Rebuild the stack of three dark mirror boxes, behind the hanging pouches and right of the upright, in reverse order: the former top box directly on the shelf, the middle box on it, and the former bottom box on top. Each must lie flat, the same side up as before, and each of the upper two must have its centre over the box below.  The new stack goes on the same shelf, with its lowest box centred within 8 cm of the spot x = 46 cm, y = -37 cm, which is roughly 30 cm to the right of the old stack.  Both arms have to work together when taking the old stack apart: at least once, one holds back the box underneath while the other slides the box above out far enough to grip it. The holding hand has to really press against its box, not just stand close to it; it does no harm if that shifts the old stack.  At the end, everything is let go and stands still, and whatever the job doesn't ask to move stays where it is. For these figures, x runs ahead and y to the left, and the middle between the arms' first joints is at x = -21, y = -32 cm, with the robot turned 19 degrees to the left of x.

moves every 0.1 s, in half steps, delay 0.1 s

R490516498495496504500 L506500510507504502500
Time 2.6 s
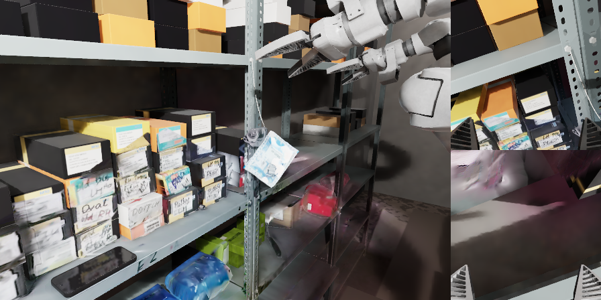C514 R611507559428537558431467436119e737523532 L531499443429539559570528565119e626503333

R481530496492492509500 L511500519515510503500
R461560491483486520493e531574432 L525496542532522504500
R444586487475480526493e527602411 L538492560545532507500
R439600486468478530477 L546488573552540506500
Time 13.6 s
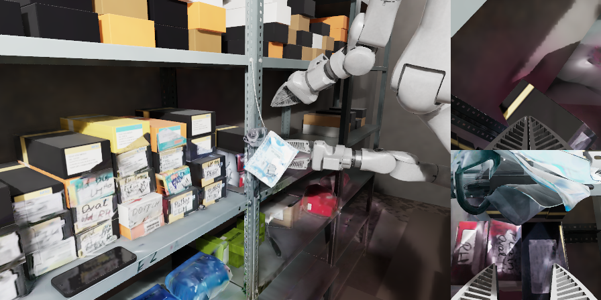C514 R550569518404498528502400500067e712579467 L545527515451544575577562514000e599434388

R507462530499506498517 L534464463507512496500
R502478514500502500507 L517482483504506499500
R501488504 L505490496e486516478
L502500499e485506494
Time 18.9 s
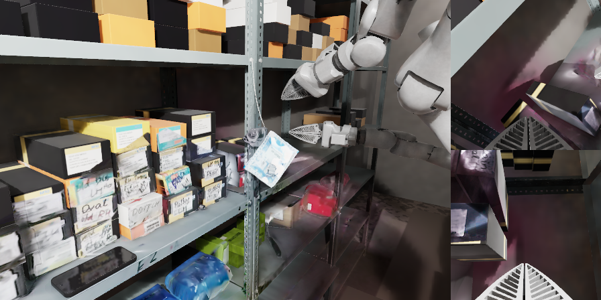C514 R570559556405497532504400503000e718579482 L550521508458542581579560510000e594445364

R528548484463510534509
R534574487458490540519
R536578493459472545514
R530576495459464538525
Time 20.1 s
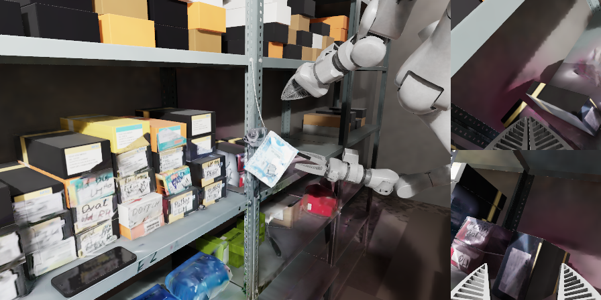C514 R575583544404481519524473593082e723575492 L550521508458542581579560510000e594445364

R447514477447542490511
R446504507466554494507
R444494529483560499500
R457490533493548501500
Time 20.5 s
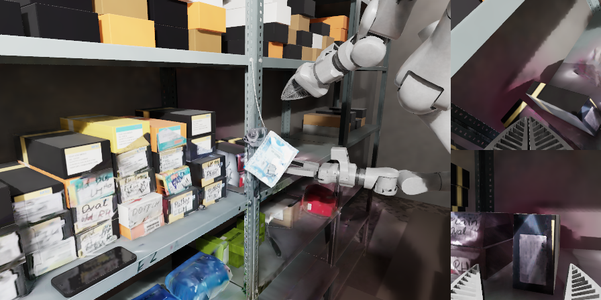C514 R564587540414498550550499586096e718576472 L550521508458542581579560510000e594445364

R471490527496532501500
R484496516500514500500
R492498506
hold
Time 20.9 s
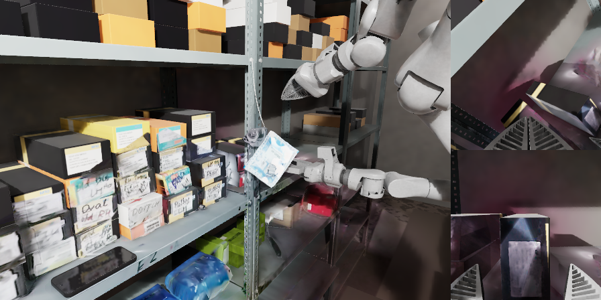C514 R558586544425499566566501575097e703581462 L550521508458542581579560510000e594445364

hold
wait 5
R491498508
R480498517
R468502530500502500500
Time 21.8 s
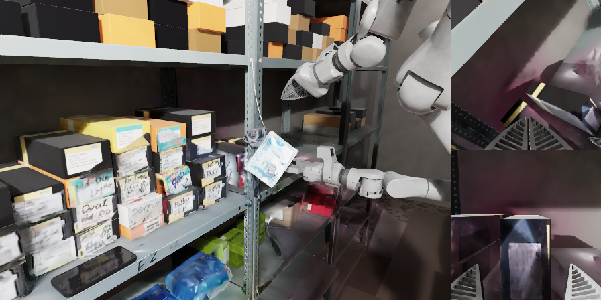C514 R557585545425498566566501575097e702582463 L550521508458542581579560510000e594445364

R460502536
R465500533
R471500527
R483502514497502500491
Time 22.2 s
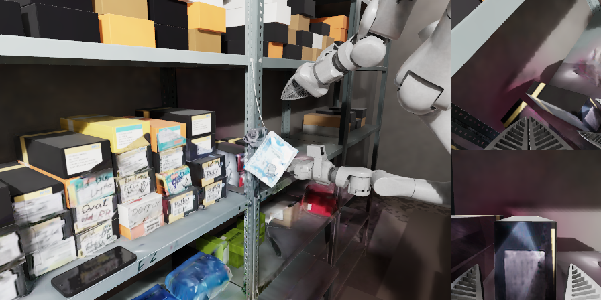C514 R551585551426498567567500574097e695585465 L550521508458542581579560510000e594445364

R494502505497500500491
R498504501497500500483
R499502498498500501483
R499504498500500500483
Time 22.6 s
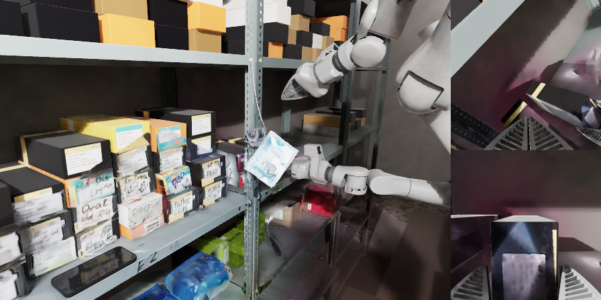C514 R549585552426499567567501574078e692586466 L550521508458542581579560510000e594445364

R499502498500500500483
R500502500499500498491
R500502500500500500491
R503500500500500500491
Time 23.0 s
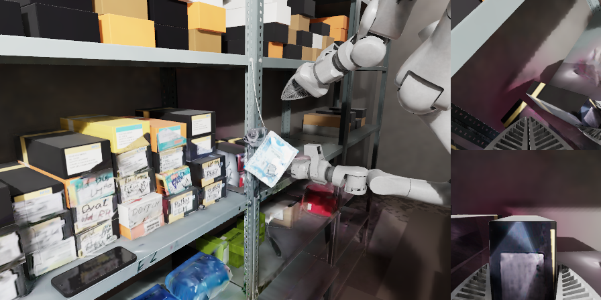C514 R549585552426499567567501574074e692586466 L550521508458542581579560510000e594445364

R504496502
R510486505
R516480507
R534482516505496496490
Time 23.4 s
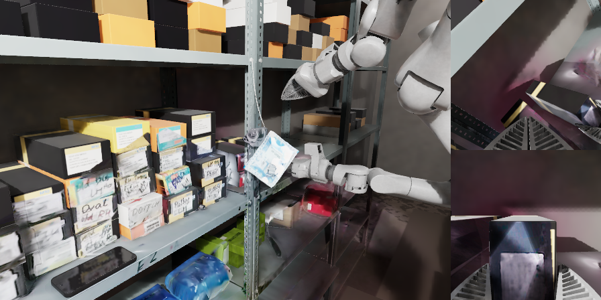C514 R550584553426499567567501574074e694586466 L550521508458542581579560510000e594445364

R548488520508494494490
R559490521511494491490e560480506
R564492520512492490490e563476507
R569492523520492483490
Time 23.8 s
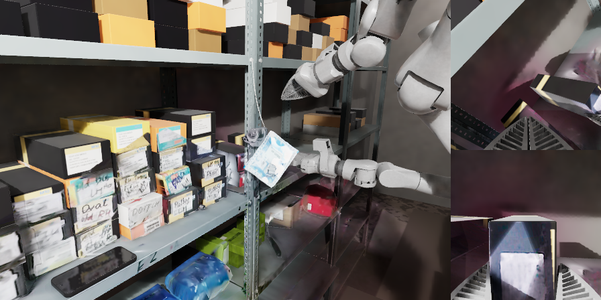C514 R560581558424499565564493576074e703583468 L550521508458542581579560510000e594445364

R572490523526490478490
R572490523533488474490
R572492520536486472490
R569496520541486471490
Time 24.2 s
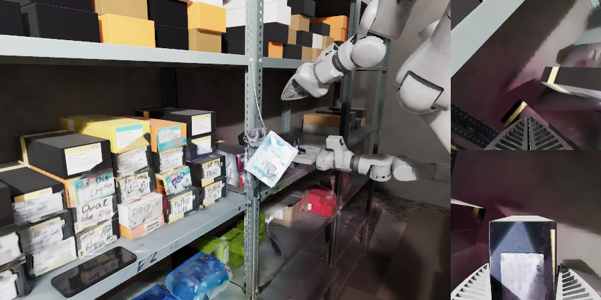C514 R575580565420499560557468576074e718577474 L550521508458542581579560510000e594445364

R568500518545484470490
R565508518547484468490
R562512518548484467490
R557518518549486469490
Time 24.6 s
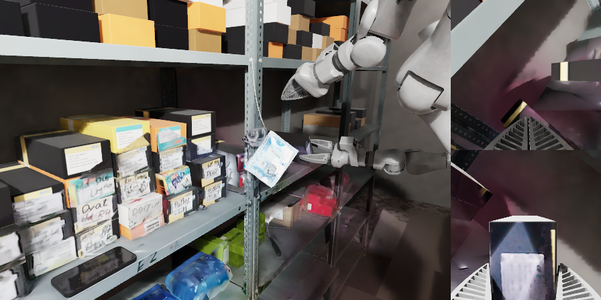C514 R589579571414498552540434564074e732566483 L550521508458542581579560510000e594445364

R551522517551488470490
R545522519551488470490
R540522519551488473490
R531526515547490476490
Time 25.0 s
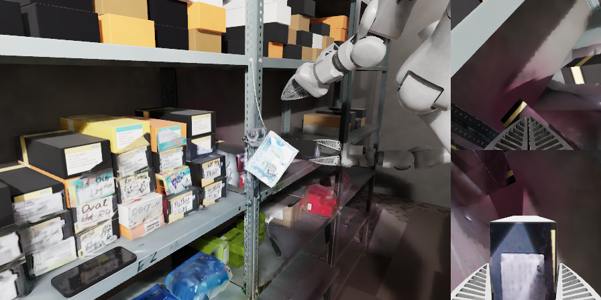C514 R599584576410500544518408536074e738558489 L550521508458542581579560510000e594445364

R526526515544492478490
R519524513537494485490
R512526511531496487490
R505522506519498492490
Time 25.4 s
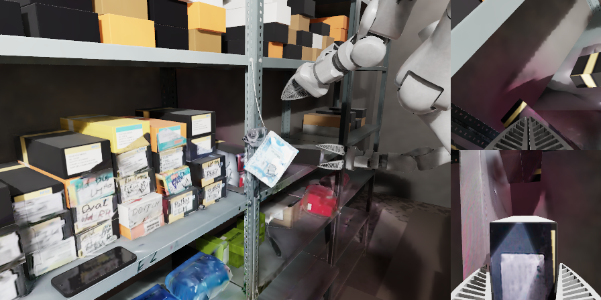C514 R605590580408501540503400508074e739557493 L550521508458542581579560510000e594445364

R500518503507498496490
R497512500
R497512497e493512495
R498510494e494510492
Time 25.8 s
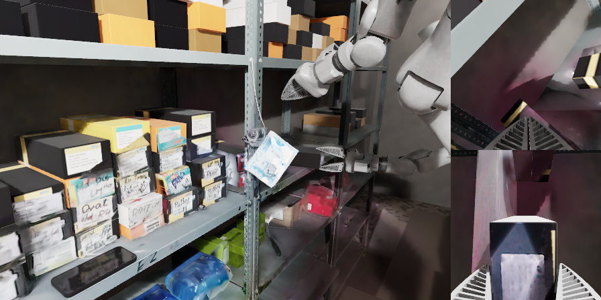C514 R605593581408500539500400501074e738558495 L550521508458542581579560510000e594445364

R498506494
R498506494
R498506494
R498506494
R498506494
R498506494
R499506496
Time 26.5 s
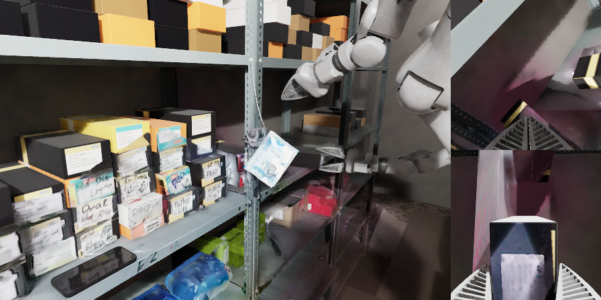C514 R605593581408500539501400501074e738559494 L550521508458542581579560510000e594445364

R499504496
R499504498
hold
hold
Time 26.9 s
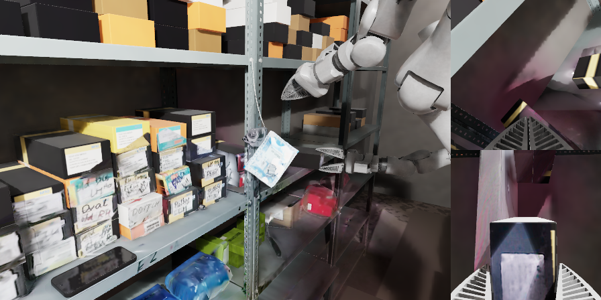C514 R605594581408500539500400501074e738559494 L550521508458542581579560510000e594445364

hold
R500500500500502500518
R500500500500502500518
R501500502501500502512
R502492506
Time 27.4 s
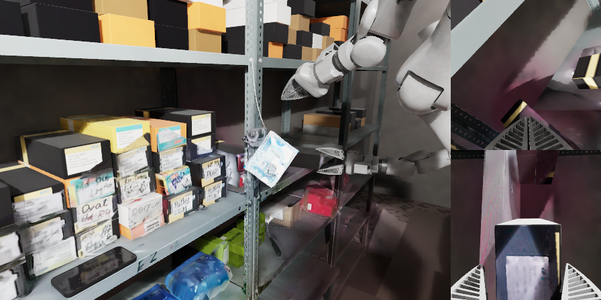C514 R605595580408501539499400502088e738559493 L550521508458542581579560510000e594445364

R500492503
R498494501
R501494502
R515496496
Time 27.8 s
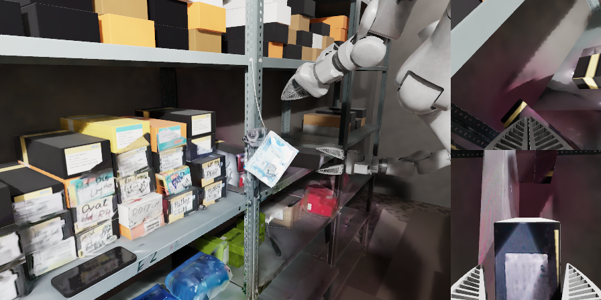C514 R605595580408501539500400501089e738559493 L550521508458542581579560510000e594445364

R528498490
R547500478
R562500471
R564504464499490498500
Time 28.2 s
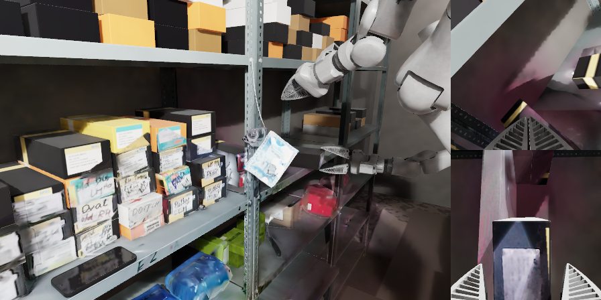C514 R611593578408499539501400501089e740555491 L550521508458542581579560510000e594445364

R559506461499482498500
R522486486499482496500
R489460509499484496500
R478456514499488498500
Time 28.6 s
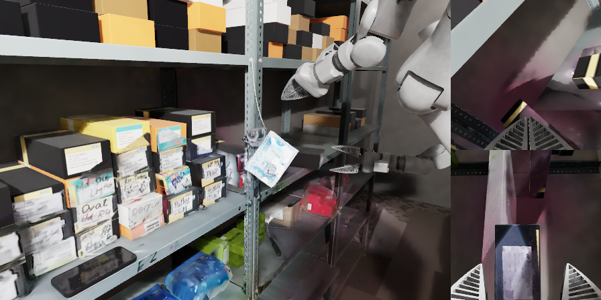C514 R619590574404500529500400501089e743548493 L550521508458542581579560510000e594445364

R479468510499492498500
R476484512
R470496515
R458496522
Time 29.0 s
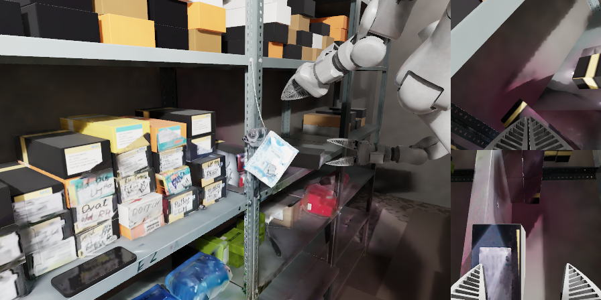C514 R614584576403501524499400501089e743547500 L550521508458542581579560510000e594445364

R450498524
R445498528
R442496531
R448496528
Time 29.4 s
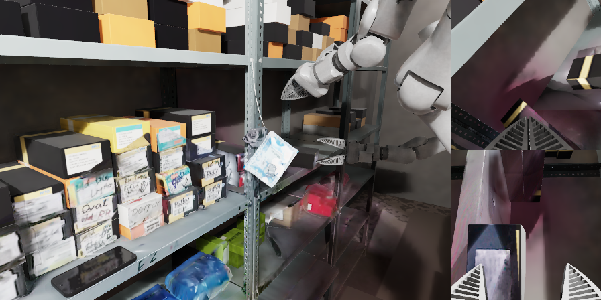C514 R604585580403501524499400501089e740551506 L550521508458542581579560510000e594445364

R453494524
R473496518
R491496511
R500500506
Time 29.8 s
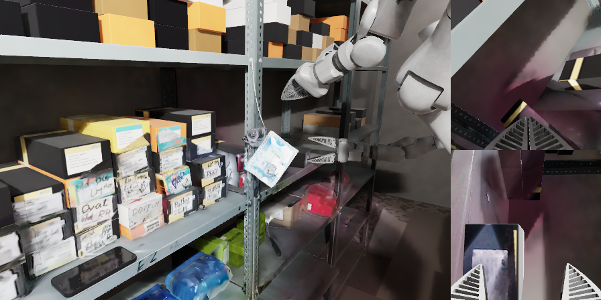C514 R597584584403501524499400501089e737554512 L550521508458542581579560510000e594445364

R501502504
R501502504
hold
hold
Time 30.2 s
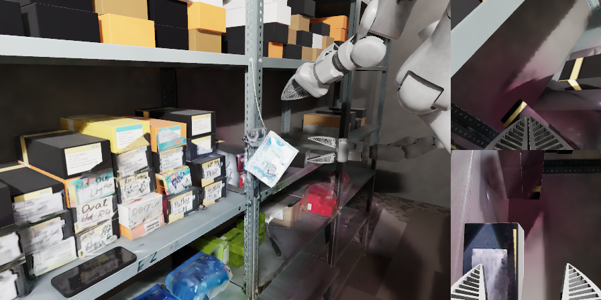C514 R597584584403501524499400501089e737554511 L550521508458542581579560510000e594445364

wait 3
R508494494
R515490487
R520470462
R521456438499498498500
R514448420
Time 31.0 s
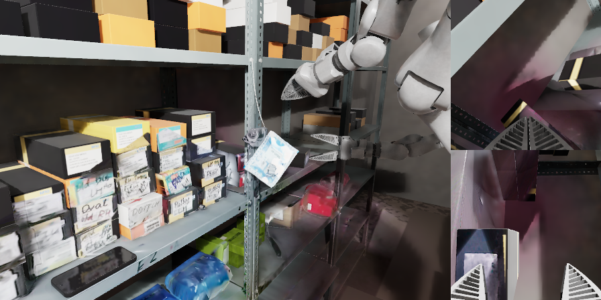C514 R599579580403500524500400501089e739552507 L550521508458542581579560510000e594445364

R506444414499498496500
R481452425499498496500
R458464438498498494500
R422478461499498496500
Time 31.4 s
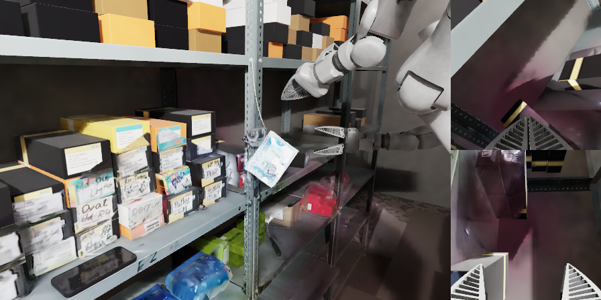C514 R597569564403503523497400502089e744547498 L550521508458542581579560510000e594445364

R394492474500496497500
R375490482503496497500
R369484485503496497500
R369478485503496497500
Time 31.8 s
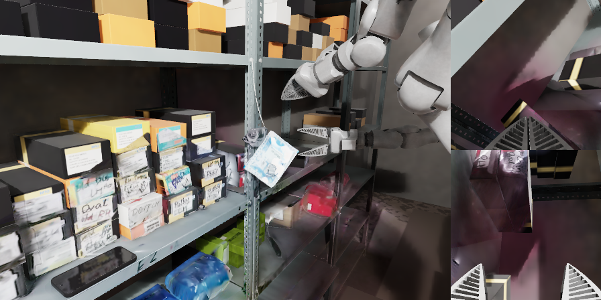C514 R576570559403508521492400504089e737553511 L550521508458542581579560510000e594445364

R371474486504496499500
R378448488506496500500
R384422493508496501500
R391394492508496501500
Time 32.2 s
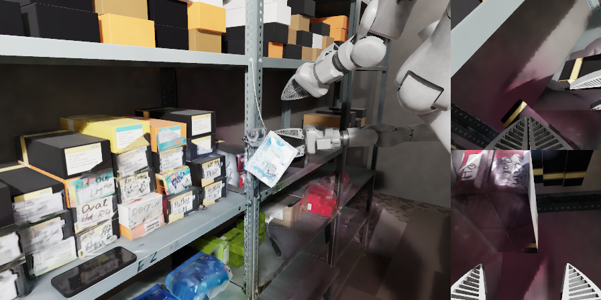C514 R552570554403514519487401507089e719560534 L550521508458542581579560510000e594445364

R394372493507498502500e367552563
R394360490505498506500e350558548
R397354487504498507500
R403374488504498505500
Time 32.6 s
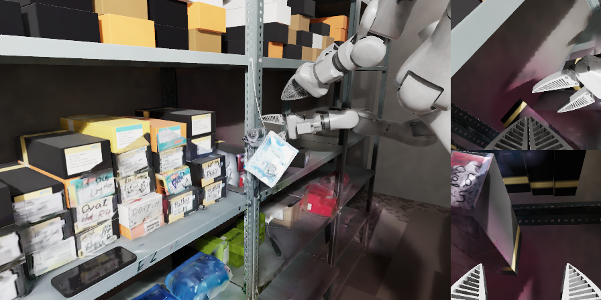C514 R532555550403518516483402505089e694568546 L550521508458542581579560510000e594445364

R409388485504498505500
R419436479
R431478474501498504500e415518486
R439518471
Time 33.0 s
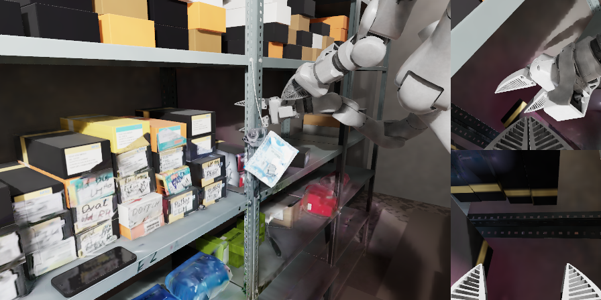C514 R515542546403517515483402504089e669571550 L550521508458542581579560510000e594445364

R442538465500498500500
R448542466500498497500
R449538470
R461524478
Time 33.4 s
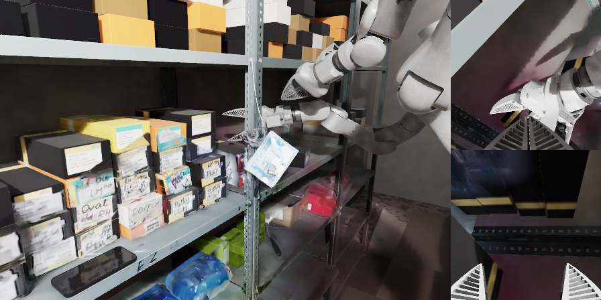C514 R504552540403520514480402504089e659575545 L550521508458542581579560510000e594445364

R473514486
R486502496
R496494501
R498490501
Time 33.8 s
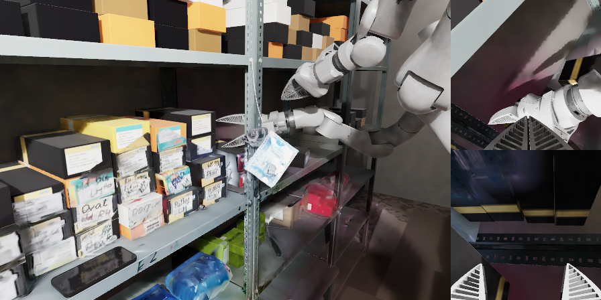C514 R499556537403520514480402505089e656576542 L550521508458542581579560510000e594445364

R498492501
R498492501
R498492501
R500494500
hold
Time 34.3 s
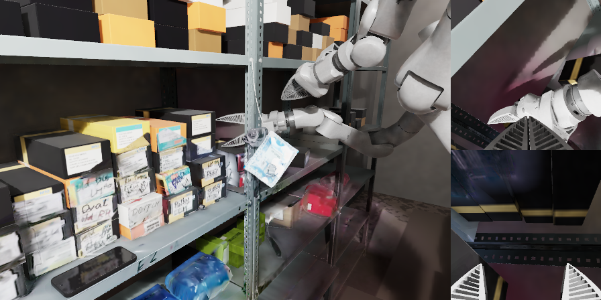C514 R499555537403520514481402504089e656576542 L550521508458542581579560510000e594445364

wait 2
R504508499
R510516499
R519524497
R523528493
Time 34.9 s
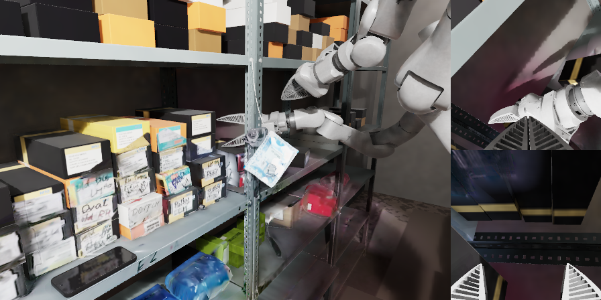C514 R500556537403519514482402504089e657577542 L550521508458542581579560510000e594445364

R526524494
R530524495
R535522494
R537522495
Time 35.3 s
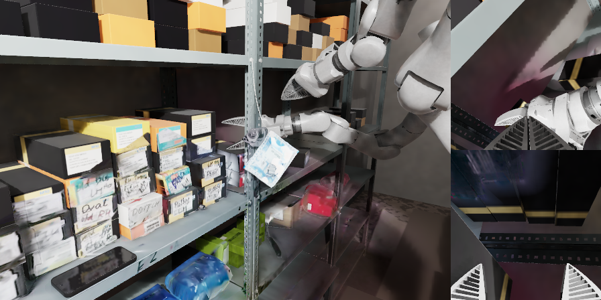C514 R505558535402517514483401503089e663578541 L550521508458542581579560510000e594445364

R537522495
R537522495498500494500
R539520493498500494500
R539520493
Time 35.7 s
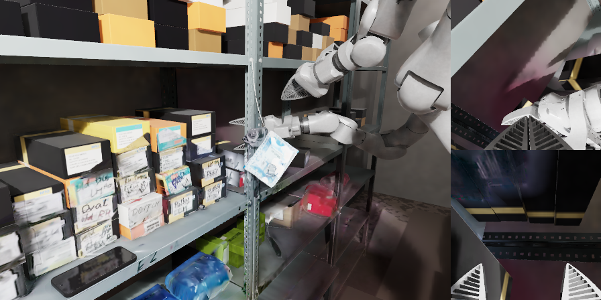C514 R512558534402517514483401503089e669578542 L550521508458542581579560510000e594445364

R539520493
R539520493e541504489
R539518493e538504489
R538518489
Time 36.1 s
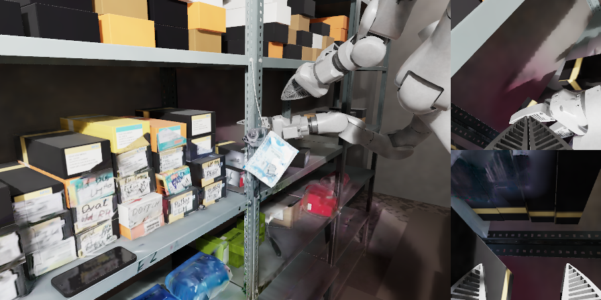C514 R519558533403517514483402504088e676578541 L550521508458542581579560510000e594445364

R541498489
R542478491
R549472490
R553480489
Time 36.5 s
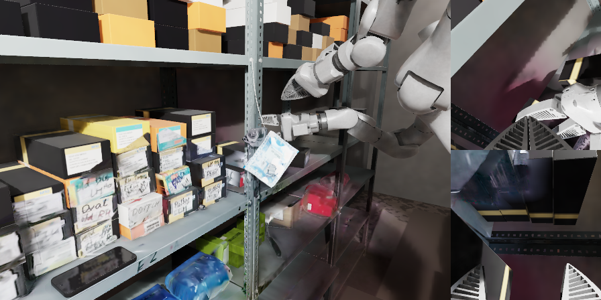C514 R527555531403519514482402504089e682577541 L550521508458542581579560510000e594445364

R550496484500504503500
R544506478501508507500e543522455
R563512460500512513500e563536420
R583516443500516516500
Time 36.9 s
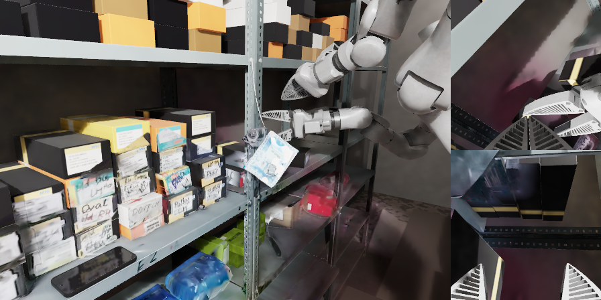C514 R537551528403512519488401502089e691578537 L550521508458542581579560510000e594445364

R592526438498514510500
R592534441495510507500
R570548456497506505500e602474422
R549564471498504501500e583468443
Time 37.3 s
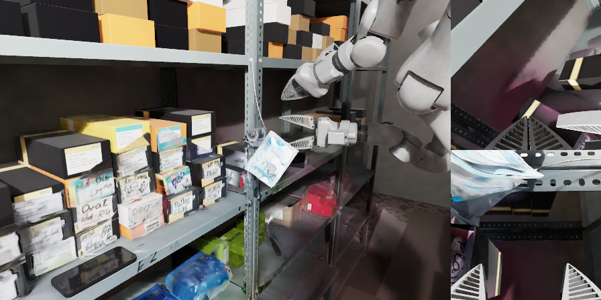C514 R554553517404501528499400501089e708580519 L550521508458542581579560510000e594445364

R520584493
R496592511499502498500
R486596517
R483590520
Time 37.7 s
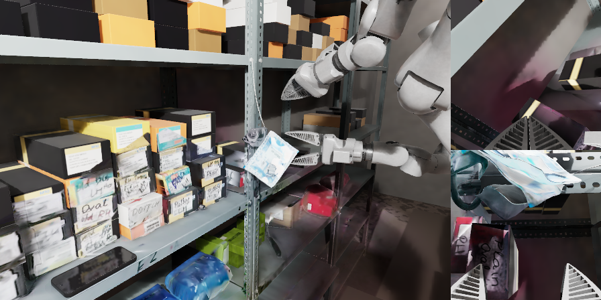C514 R557567516404500530500400501089e717576514 L550521508458542581579560510000e594445364

R487566516502502499500e496508485
R490546513e498510479
R496530501
R500514500
